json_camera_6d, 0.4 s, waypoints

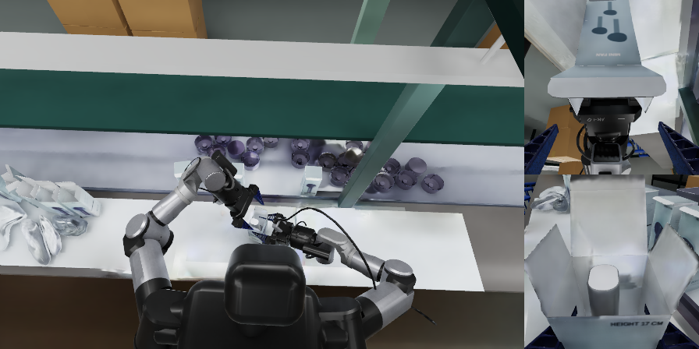R -18 201 1214, -90 -21 39, 38 -82 43, 68. L -21 153 1123, 48 57 67, 37 -82 43, 103. Camera 1304, 1 -47 -89
{"right": {"position": [-0.018, 0.201, 1.214], "rotation": [-0.226, -0.530, -0.817, 0.380, -0.820, 0.427], "gripper": 0.068}, "left": {"position": [-0.021, 0.153, 1.123], "rotation": [-0.794, -0.041, 0.607, 0.373, -0.821, 0.433], "gripper": 0.103}}

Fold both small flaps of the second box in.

{"right": {"position": [-0.018, 0.201, 1.214], "rotation": [-0.226, -0.532, -0.816, 0.379, -0.820, 0.429], "gripper": 0.065}, "left": {"position": [-0.020, 0.150, 1.125], "rotation": [-0.793, -0.042, 0.607, 0.375, -0.820, 0.433], "gripper": 0.103}}
